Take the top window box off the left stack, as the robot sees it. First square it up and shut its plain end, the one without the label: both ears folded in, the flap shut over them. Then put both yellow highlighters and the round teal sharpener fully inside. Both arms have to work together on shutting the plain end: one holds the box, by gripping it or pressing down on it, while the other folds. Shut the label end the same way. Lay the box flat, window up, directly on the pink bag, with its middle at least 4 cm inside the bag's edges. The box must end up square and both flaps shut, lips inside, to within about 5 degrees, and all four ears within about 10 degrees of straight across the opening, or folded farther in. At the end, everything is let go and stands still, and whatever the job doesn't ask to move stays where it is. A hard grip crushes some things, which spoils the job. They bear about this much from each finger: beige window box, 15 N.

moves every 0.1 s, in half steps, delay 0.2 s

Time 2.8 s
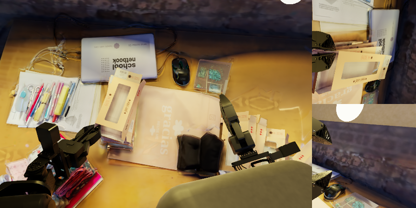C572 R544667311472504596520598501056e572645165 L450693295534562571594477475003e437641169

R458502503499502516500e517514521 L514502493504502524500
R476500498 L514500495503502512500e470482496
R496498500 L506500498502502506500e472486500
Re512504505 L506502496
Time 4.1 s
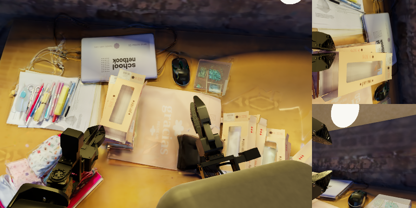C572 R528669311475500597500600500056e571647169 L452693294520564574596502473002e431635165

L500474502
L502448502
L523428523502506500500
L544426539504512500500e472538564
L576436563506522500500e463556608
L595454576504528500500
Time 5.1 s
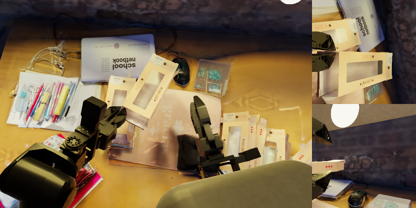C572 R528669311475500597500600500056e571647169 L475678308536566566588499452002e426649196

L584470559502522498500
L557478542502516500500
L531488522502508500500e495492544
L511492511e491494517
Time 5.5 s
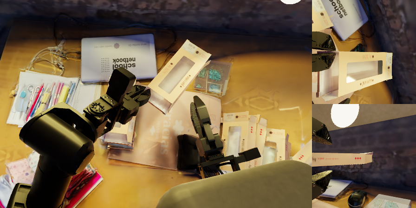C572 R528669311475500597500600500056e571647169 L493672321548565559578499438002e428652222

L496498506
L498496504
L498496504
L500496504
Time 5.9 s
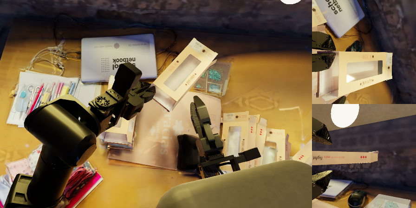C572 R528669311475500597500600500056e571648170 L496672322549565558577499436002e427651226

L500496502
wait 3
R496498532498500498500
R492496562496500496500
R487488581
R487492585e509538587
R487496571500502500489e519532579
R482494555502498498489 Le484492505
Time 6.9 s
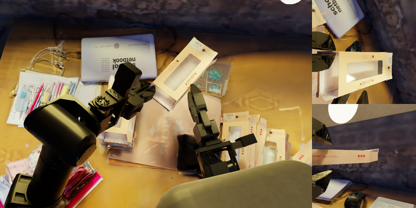C572 R526669323475503597501600497056e569652178 L496671322549565558577499436002e427651226

R486496529502498500477 Le484492505
R495498512500500500482 L492502505
R498500502500500500487
R500498500500500500495
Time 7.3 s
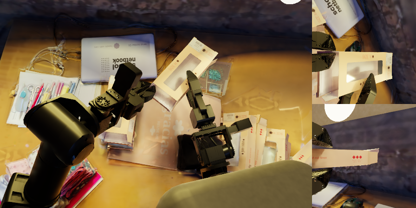C572 R524669332475503597502600498040e571656189 L496671322549565558577500436002e426650227

hold
hold
hold
hold
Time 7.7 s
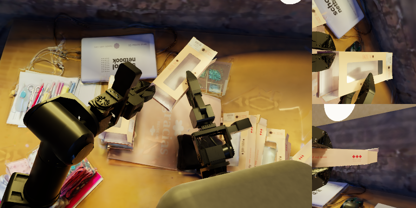C572 R524669332475503597502600497034e571656189 L496671323549565558577499436002e425650227

hold
L500500498500500500528
L500500498500500500528
L498502500500500500522
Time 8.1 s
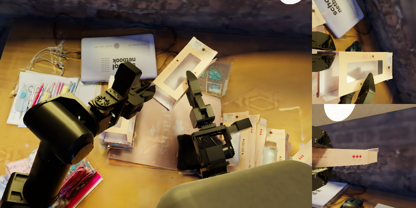C572 R524668332475503597502600497034e571656189 L496671323549565558577499436004e425650227

L498502500500500500508
hold
hold
hold
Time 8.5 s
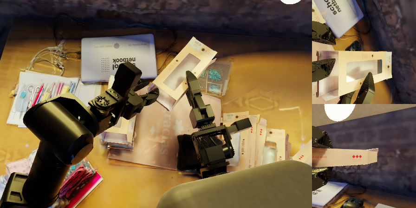C572 R524668332475503597502600497034e571656189 L496671322550565558576499436029e424650226

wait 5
L495490484507498490500
L490480467513498483500
L499492460507498490500
L514502469
L529496486
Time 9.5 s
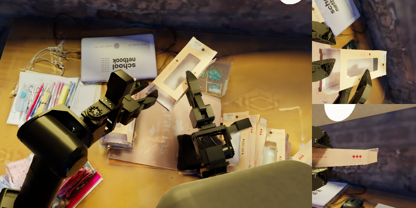C572 R524668332475503597502600497034e571656189 L495669319553558562577497436029e421649218

L533498492e505502510
L528498504e501500518
L523500509
L507496478
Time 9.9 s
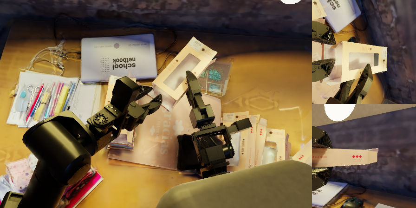C572 R524668332475503597502600497034e571656189 L499669316553558562578497437029e422650215

L498492444
L508494430
L524496433e493494453
L543496449e504500476
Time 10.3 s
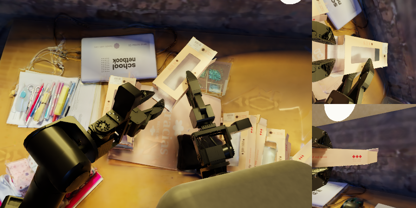C572 R524668332475503597502600497034e571656189 L500668311553558562577497437029e422650213

L549500461
L543502493
L535500518
L504502530e490496533
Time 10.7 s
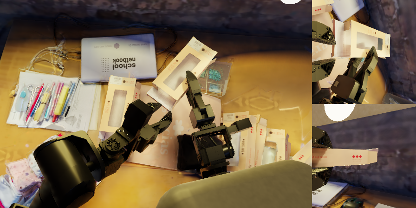C572 R524668332475503597502600497034e571656189 L507668302553558562578497437029e423650209

L482500529e467484522
L476504529
L486500529
L502498524
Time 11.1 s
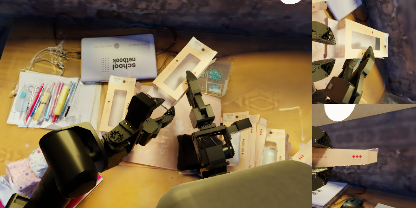C572 R524668332475503597502600497034e571656189 L507668307553558562577497436029e422650214

L506498524
L486494495511502491500e443464458
L462488466519500481500e399426387
L447514445521500483500
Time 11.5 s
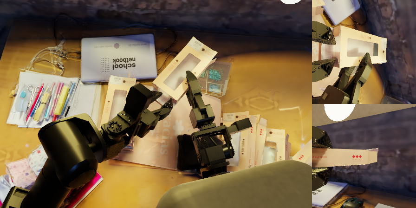C572 R524668332475503597502600497034e571656189 L506667312554555564577497437029e420648215

L453526445523500481500
L471532458509500491500
L487530477
hold
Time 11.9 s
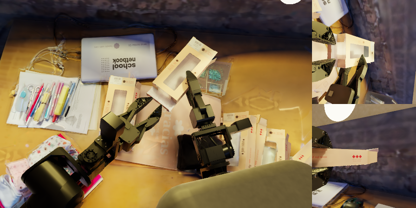C572 R524668332475503597502600497034e571656189 L498666305560535572577498436029e406634193

hold
hold
L506522504506500492500
L513544509513500487500
L519550511503500492500
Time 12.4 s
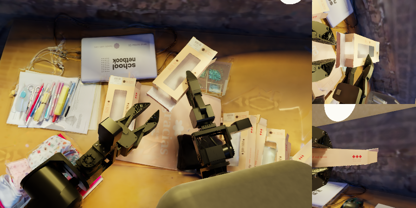C572 R524668332475503597502600497034e571656189 L497668305561534572577498436029e406633191

L527524522
L521480523
L513466515498500502500
L511462511
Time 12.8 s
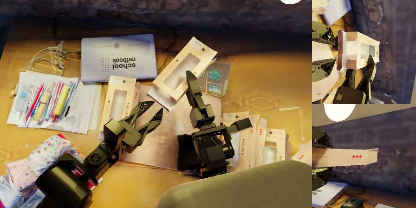C572 R524668332475503597502600497034e571656189 L501674308562530573577496436029e410638192

L511458517e509512511
L513472519e517518513
L519474523
L517484521
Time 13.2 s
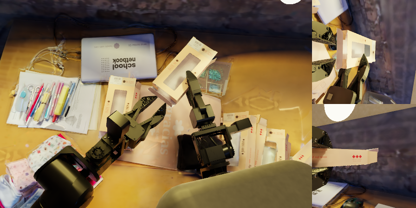C572 R524668332475503597502600497034e571656189 L503668310562532572577497436029e411640195

L517490517498500500500
L511498509
L506494504
L504496500
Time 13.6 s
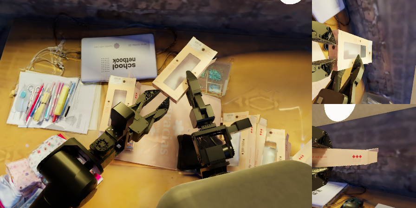C572 R524668332475503597502600497034e571656189 L505666314561532572577497436029e414643199

L504496500
L504496500
L504496500
L504496500
L502496500
L502498498
hold
L481494483496500504500
L460488465492500507500
R496498500503494482500e547504521 L412504470485494515513
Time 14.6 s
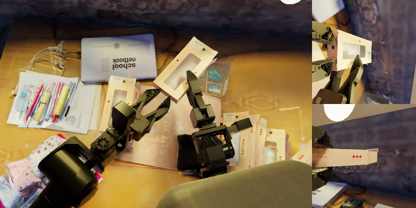C572 R524668332475503597502600497034e572656189 L506665313561533572577496436029e413642199

R494496500504488464500e574504533 L379518480479490519513
R492484501510480435500 L356528501477484523510
R490478501513474415500 L349530512477482523500
R490478501516470407500 L345530516477480523500e488490505
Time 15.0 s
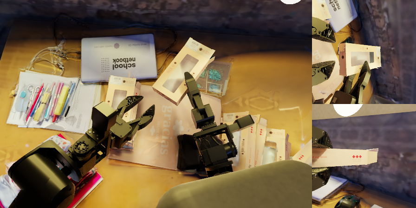C572 R523669331470508595522598499034e581656193 L490667308556546569579494440040e407636194

R490478501520466405500 L343532516477480523500e489496515
R490478501526462405500 L349530518477480521500
R492480503530458408500 L349534516477480519500
R490482503534456410500 L353540517483478517500
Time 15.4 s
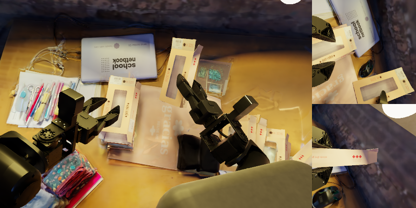C572 R520668331459522588576561520034e601652205 L461673309540566564587495451042e404633195

R492480505540454412500e555454580 L359552513485478513500
R488482503545452419500e544454567 L367568508485478509500
R488484503549452423500 L369576508490478507500
R486492499555454425500 L379584504494478504500
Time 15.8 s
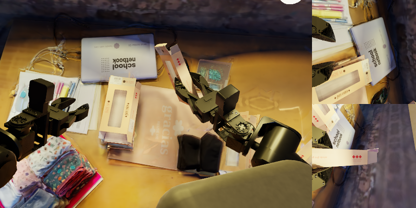C572 R518667330449532580584495555034e616643222 L434682312525576560593499464042e401630198

R486494497561452428500 L390590499494478502500
R484502493568456434500 L418574495494484502500
R488506497574460443500 L442554494496488500500
R489518491573462451500e507486510 L470526498498494500500
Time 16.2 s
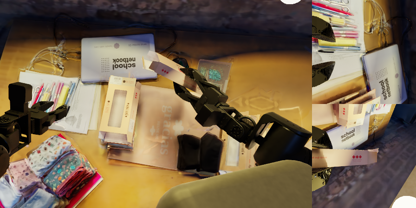C572 R515665331440528575544433560034e624633232 L412697315514578561597500478042e400628197

R494518498573466457500e499496510 L484514495
R500518500552478469500 L494504496
R498510500535484480500 L494504496
R494500500518490493500 L494504496
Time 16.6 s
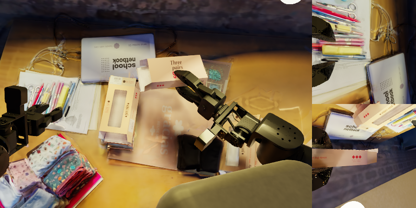C572 R513667329429512569504402521034e626629236 L407701315512578561598499481042e400629197

L494504496
L494504496
R498496500 L496502498
R498496500
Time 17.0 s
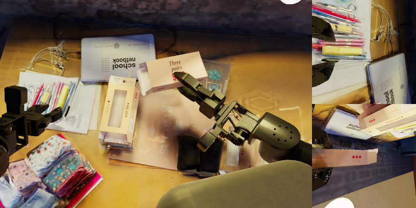C572 R513668330426508566497400510034e625629237 L406701314512578561598499481042e400629197

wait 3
L498518498
L498538496
L502544494
L504540496
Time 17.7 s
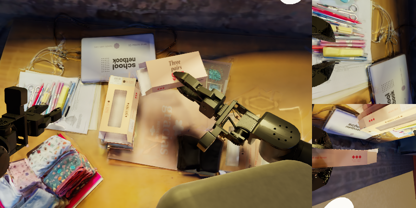C572 R513667329425508566498400509034e625629237 L405703314511578561598500481042e400629197

L504532500
L504530498
L504516498500500500476
L504506498500500500476
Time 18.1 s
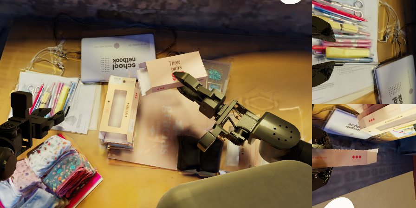C572 R513667329425508566498400509034e625629237 L405711314511579561598500481042e401630197

L504500500500500500482
L504502500500500498492
L504502500500500498492
L504500500500500500492
